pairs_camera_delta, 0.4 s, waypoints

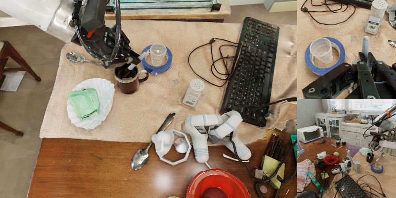R -36 -111 523, 75 31 58, -3 90 -44, 10. Camera 556, 0 -46 -89

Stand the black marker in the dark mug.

position x=-5 y=+8 z=+2 rotation rx=-1.9 ry=+0.9 rz=-0.3 grip=-9
